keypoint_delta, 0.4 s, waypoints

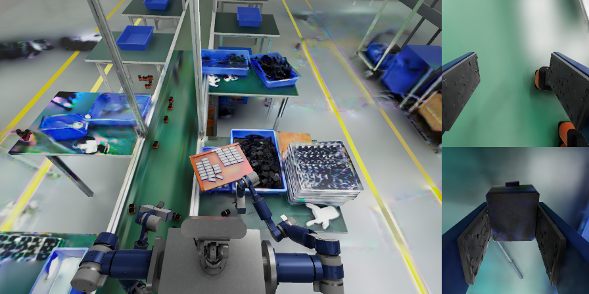R 151 1190 504, 9 99 8, -3 -7 100, 33. L -284 1178 469, 12 87 48, 97 0 -24, 57. Camera 1261, 2 78 62, 100 -3 0

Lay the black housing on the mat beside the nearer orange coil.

R493551493501499512502501487 L396502497472500526459500481
